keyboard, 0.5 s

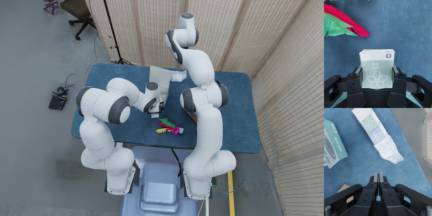R 139 963 901, 0 100 0, 59 0 81, 1. L -48 1190 589, 2 100 -1, -100 2 -4, 44. Camera 1255, 0 89 46, 100 0 0

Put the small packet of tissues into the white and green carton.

R> x1 L> a28 r53 w52 q5 x40
